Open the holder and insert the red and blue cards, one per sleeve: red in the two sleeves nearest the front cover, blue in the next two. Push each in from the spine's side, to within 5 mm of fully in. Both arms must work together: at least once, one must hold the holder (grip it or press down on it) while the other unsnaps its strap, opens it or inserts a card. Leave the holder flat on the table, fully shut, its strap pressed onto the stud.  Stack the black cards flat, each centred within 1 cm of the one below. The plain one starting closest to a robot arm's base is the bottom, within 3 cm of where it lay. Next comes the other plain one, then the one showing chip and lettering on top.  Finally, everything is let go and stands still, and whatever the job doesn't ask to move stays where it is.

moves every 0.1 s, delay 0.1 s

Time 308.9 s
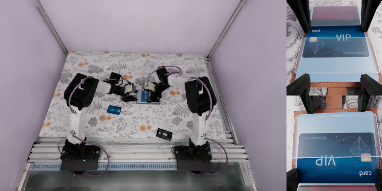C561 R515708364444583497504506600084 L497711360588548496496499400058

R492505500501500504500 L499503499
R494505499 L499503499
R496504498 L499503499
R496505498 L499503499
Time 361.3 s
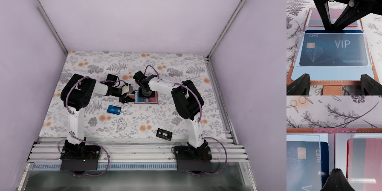C561 R513710365502596528600498501000 L493711359588547498500498400058

R488500501499500503500 L501503503
R489500501499499503500 L501503503
R489500501499499503500 L501503503
R489500501499499504500 L501503503
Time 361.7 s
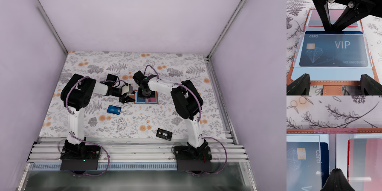C561 R513710366503596528600497500000 L493711359588547498500498400058

R489500501499499504500 L501503503
R489500501499499504500 L501503504
R491500500499499503500 L501503504
R493500500 L501503503
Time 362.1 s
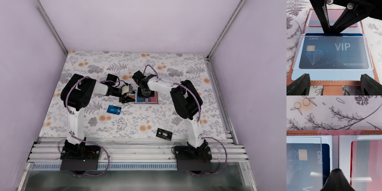C561 R512710366502596528600497501000 L493711359588547498499498400058

R494500500 L501503503
R494499500 L501503503
R494500500 L500503503
R494500500 L500503503
R494499500 L500503503
R494499500 L501503503
R495499500 L501503503
R495500500 L501503503
R495500500 L501503503
R495500500 L501503503
R495499500 L501503503
R497499500 L501503503
R499499500 L501503503
R501499500 L501503503
R503499500 L501503503
R503494500 L501503503
R503488500 L501503503
R503483500 L501503503
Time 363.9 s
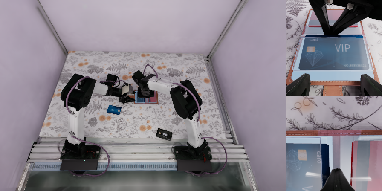C561 R512710366503596527600497501000 L493711359588547499499498400058

R503478500 L501503503
R503478500 L500503503
R503478500 L500503503
R505480500 L500503503
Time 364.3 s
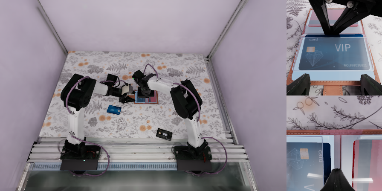C561 R512710366501597526600499501000 L493711359588547499499498400058

R505480501 L501503503
R507480501 L501503503
R509480502503500499500 L501503503
R509481503503500499500 L501503503
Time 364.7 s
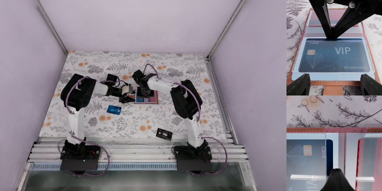C561 R511709365499597524600501501000 L493711359588547499499498400058

R509483503503500498500 L501503503
R512491503502501496500 L501503503
R513501501501501494500 L501503503
R513506500500502494500 L501503503
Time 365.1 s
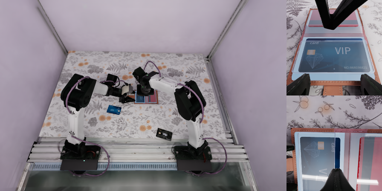C561 R509703366494596527600506503000 L493711359588547499499498400058

R511506500500501494500 L501503503
R508506500500501496500 L501502503
R506506500499501497500 L500503503
R503506500 L500503503
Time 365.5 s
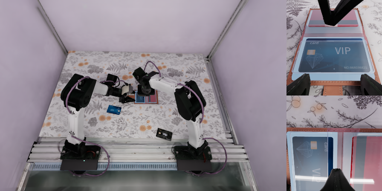C561 R511703366498596528600502502000 L493711359588547499499498400058

R502506499 L500503503
R501506499 L501503503
R501505500 L501503503
R501505500 L501503503
R500505500 L501502503
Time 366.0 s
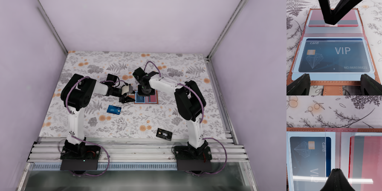C561 R512703365499596527600501502000 L493711359588547499499498400058

R500504500 L501503503
L501503503
L501503503
L501502503
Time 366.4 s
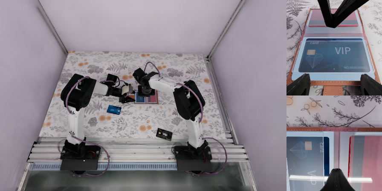C561 R512705365500596526600500502000 L493711359588547499499498400058

L500503503
L500503503
L501503503
L501503503
L501503503
L500503503
L501503503
R505497499493500504540 L501494503
R510496498486499506540 L500486503
R515495496479499509530 L511483503
R517498492474497509500 L522481504
R519504486478495510500 L531479505
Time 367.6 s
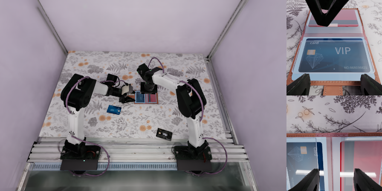C561 R516703368494598518600506498040 L493711359588548499500497400058

R518509482484494509500 L539477505
R512508481490494508500 L535478503
R511507482493495508500 L533479502502502498500
R508500490498495509500 L529481503502502496500
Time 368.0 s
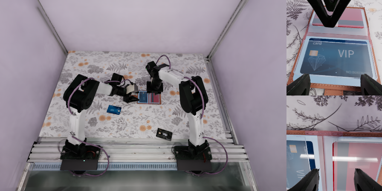C561 R523706367489599502599511497041 L500710360585553501503496400058

R508496495500496510500 L528482504503502495500
R505492498502497509500 L525482503503503495500
R500492498502497507500 L524483502504504495500
R495492497502496506500 L524483501504504495500
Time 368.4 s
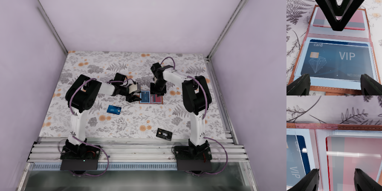C561 R527708366484599499599516497041 L504710360585553501505494400058

R494492496502496504500 L525484501505504495500
R495492496502497504500 L525485500505504495500
R495492496502497504500 L526485500505504495500
R496492497502498503500 L524485499504505495500
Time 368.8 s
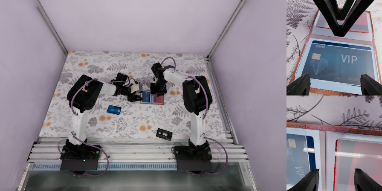C561 R527708366482598500598518499041 L506710361585553502506495400058

R496494499502498502500 L521486499504505495500
R497498500 L518486498504505495500
L516486497503505495500
R501503498 L516486497503505495500
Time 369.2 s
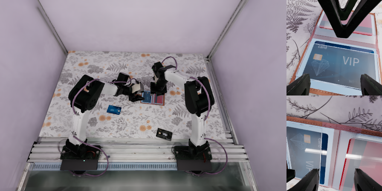C561 R526705366479598502598521501041 L508710361585553502506495400058

R501502499 L516486497504505495500
L514486497503505496500
L510486498503504496500
L506487501502502496500
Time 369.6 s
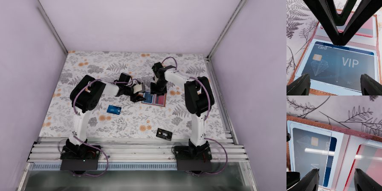C561 R527706365479598501598521501041 L511710360585552501503496400058

L501488503502501496500
L500488504502501497500
L500489504502501497500
L500490504502500497500
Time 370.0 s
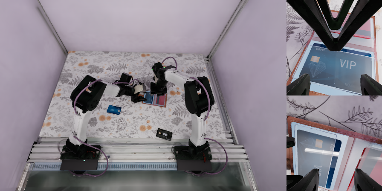C561 R527706365479598501598521501041 L512709359586552499501496400058

L500491504
L500493503
L499494503
L499494503
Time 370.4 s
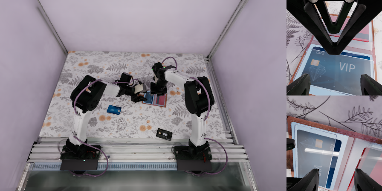C561 R527706365479598501598521501041 L513708359586550499500497400058

L499495503
L498496502
L498496502
L499496501
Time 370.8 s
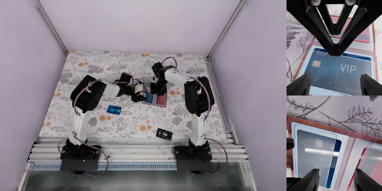C561 R527706365479598501598521501041 L513708360587550499501497400058

L499497501
L499498500
hold
L499502499
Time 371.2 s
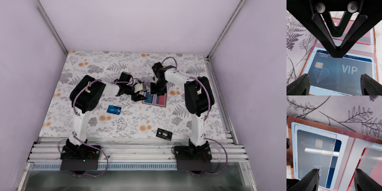C561 R527706365479598501598521501041 L513706360587549500501498400058

L499502499
L499502499
L499502499
L499502499
L499502499
L500502499
L500502499
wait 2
R509499496499504500500
R519497492499507500500
R527497488499510500500 L509499498500504501500
R533496486500512500500 L517498496500507501500
R524491494503510501500 L517498496500507501500
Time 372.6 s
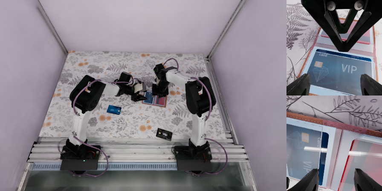C561 R531707362481598498598519496041 L512706360587550500501498400058

R519491498505510502500 L521500495500509500500
R515495498505508502500 L521507489498510501500
R517499495503508502500 L522511488497510501500
R515498497503507501500 L518515489497509502500
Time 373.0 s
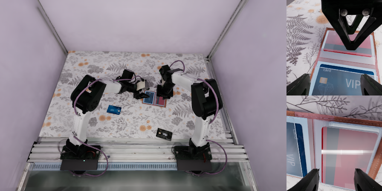C561 R537706360480598501597520488041 L517702362587548497496501400058

R509496501503505501500 L515518488496508502500
R503495502504504501500 L513518489496508502500
R501495501503503502500 L514517490496508502500
R501495501503502502500 L515516490497508502500
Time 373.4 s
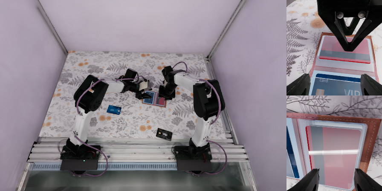C561 R540707359480598501597520484041 L520703361587549493491501400058

R502495500503502501500 L515516489497508502500
R502496500503502501500 L514516488497508502500
R502497501 L511516489496506502500
L508516490496505502500
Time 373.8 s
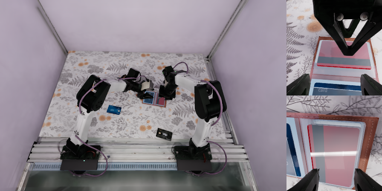C561 R540705359479598504596521484041 L523703360587549489487501401058

L506516491496504501500
L505515492497504501500
R500502499 L505515492497504501500
R500502498 L505515493497504501500
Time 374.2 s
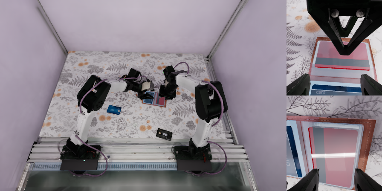C561 R540705360479598506596522483041 L523703360586549488486500401058

R500502499 L505514493497503501500
L503509494498502501500
L502502497
L501497500
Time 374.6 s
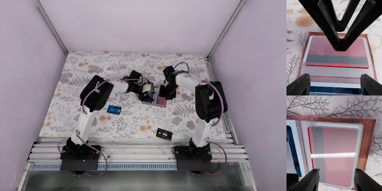C561 R540705359479598505596522483041 L525708358585550484484497401058

L500496502
L500497502
L500497502
L500497502
L500497501
L499498501
L499498501
L499498501
L499498501
L500498501
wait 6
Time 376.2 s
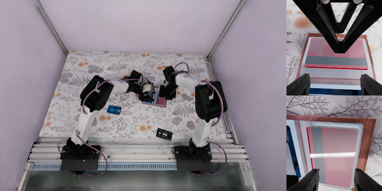C561 R540706359479598505596521483041 L525707358585550484483497401058

hold
R499501500 L504500500500501500500
R499503501 L507501499
R499505501500501500500 L511502499500502500500
R498506502 L512506497500503500500
R498505502 L510509495499503501500
R498503502 L506514494498502502500
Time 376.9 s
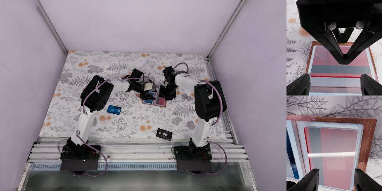C561 R540707359480598504596521483041 L527704359586548485482501402058

R499502502 L501518494496501503500
R499501502 L500522495496501503500
L500523495496501503500
L500525495497501502500
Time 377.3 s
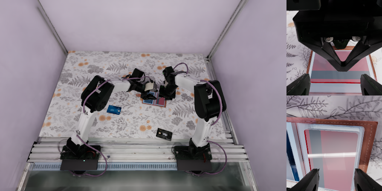C561 R540707360479598505596521482041 L528704359586548484481501402058

L500525495497501502500
L501524496498501502500
L501524496
R501501498 L501522496
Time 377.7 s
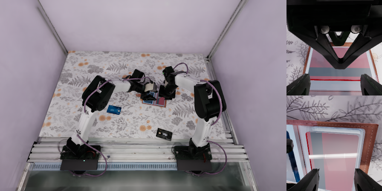C561 R540707360479598506596522482041 L528706358585549483481499402058

R501501498 L502519497
R501501498 L502516497
L502516497
L502516497
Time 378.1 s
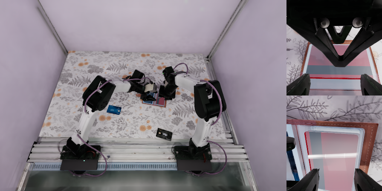C561 R540707360479598505596521482041 L528707358585549483481498402058

L502516497
L501515497
L501510498
L500503499
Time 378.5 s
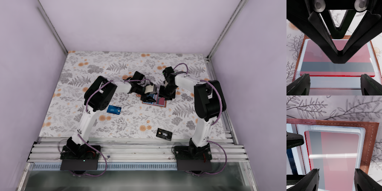C561 R540708360479598505596521482041 L528710358585550482481498402058

L499503499
L499503499
L499503499
L500503499
L499503499
L499503499
L499503499
L499502499
L499503499
R500501500 L500502499
R500502500 L501502499
R500504500 L501502499
R499505501 L501502499
R499505501 L501502499
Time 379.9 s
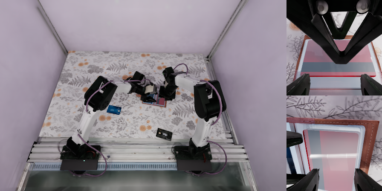C561 R540708359479598505596521482041 L529710358585549482480499402058

R500506501 L501502499
R500506502 L501502499
R500506502 L501502499
R499506501 L501502499
R499506501 L501502499
R499506501 L501502499
R500506502 L501502499
R500505502 L501502499
R500505502 L501502499
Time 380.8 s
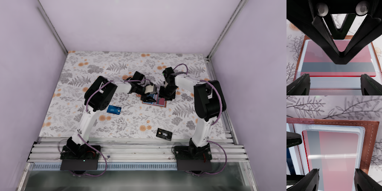C561 R540708359480598505596521482041 L529710358585549482480499402058

R499503501 L501502499
R499503501
R499503501 L501502499
R500503501
R500503502
R500503501
R500503501
R500503501
R500503501
R500503501
R499503501
R498503502
R497503502
R497502502
R497502503
R496502503
R496502503
R496502503
R496502503
R496502503
R496502503
R496502503
R496502503
R496502503
R496502503
R496502503
R496502503
R496502503
R496502503
R496500503
R495499503
R495497503
R495496503
R495493503500501501500
R495491503500501502500
R494488503500500503500
R494486503501500504500
R494486503501500504500
R494486503501500503500
R494486503501500503500
R494486503501500504500
R494486503501500504500
R494486503501500503500
R494487503501500503500
R495487503501500503500
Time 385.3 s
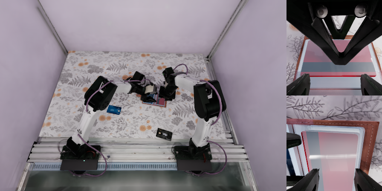C561 R541708360480598505596521481041 L529710358585549482480499402058

R495489503501500503500
R495491503501500503500
R495492503502500503500
R495494502502500503500
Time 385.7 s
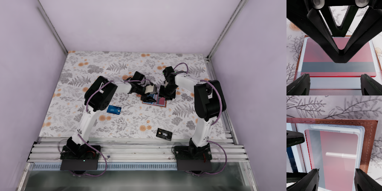C561 R540707360479598504596521481041 L529710358585549482480499402058

R495494503502500503500
R496496502502500503500
R496498502
R496500502
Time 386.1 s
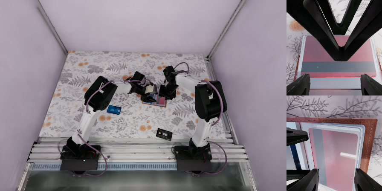C561 R540705360478598505596522480042 L529710358585549482480499402058

R497501502
R497502502
R497501502
R497502502
R497501502
R497501502
R497501502
R497501502
R498501502
R498501502
R497499502501500503500
R496496502502500506500
R495493502502500508500
R494491502503499509500
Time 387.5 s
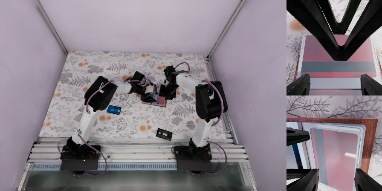C561 R540705360476597505595524480042 L529710358585549482480499402058

R493488502503499510500
R492487502503498511500
R491486502503498513500
R491487502503497513500
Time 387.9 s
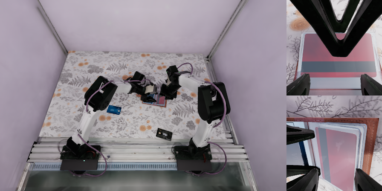C561 R540703360469595507592532478042 L529710358585549482480499402058

R490488502503497513500
R489490502503497512500
R490492501504497512500
R490494501503497512500
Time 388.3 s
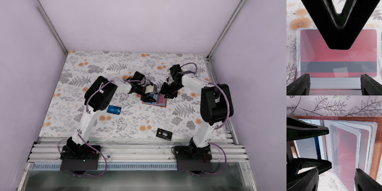C561 R538699361458590510588543478042 L529710358585549482480499402058

R493499501502497508500
R497505499500497503500
R506513496498498497500
R512518490495500492500
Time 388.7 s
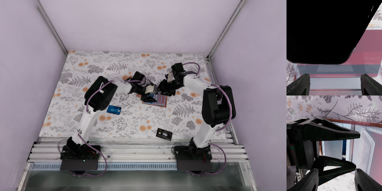C561 R533694364444581516580558485042 L529710358585549483480499402058

R514519488493501491500 L499501499
R514519488493501491500
R514519488493501491500
R514518488493501491500
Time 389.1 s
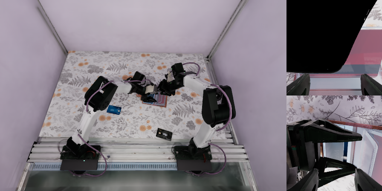C561 R533694364444581516580558486042 L529710358585549483480499402058

R513515489493501492500 L498501499
R512511491495501493500 L498501499
R509506493496501495500 L498501499
R506504496497501497500 L498501499
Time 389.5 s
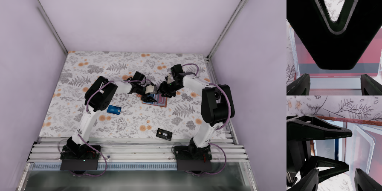C561 R535697362448584513583554484042 L529710358585549483480499402058

R504502497 L498501499
R502500499 L498501499
L498501499
L498501499
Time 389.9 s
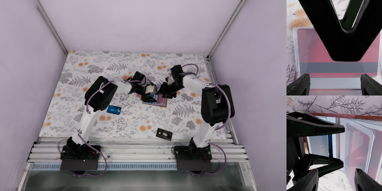C561 R536698360450586510584551483042 L529710358585549483480499402058

R499499502 L498501499
R498499502
R498499502
R498499502
R499499502
R499499502
R499498502
R502495501
R507492500
R510494500
R513496499
